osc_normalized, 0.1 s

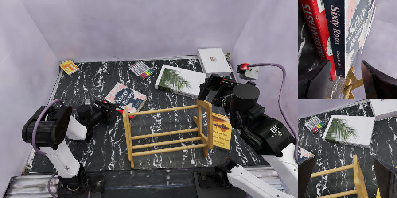R 249 -241 335, 97 -3 -24, -9 -97 -24, 93. L 352 170 48, 78 -51 -35, 31 -16 94, 49. Camera -119 4 830, 56 -1 -83, -4 -100 -2

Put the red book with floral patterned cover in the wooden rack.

[0.000, 0.000, 0.000, 0.000, 0.000, 0.000, -0.99, 0.051, -0.028, 0.004, 0.004, -0.004, 0.003, -0.03]
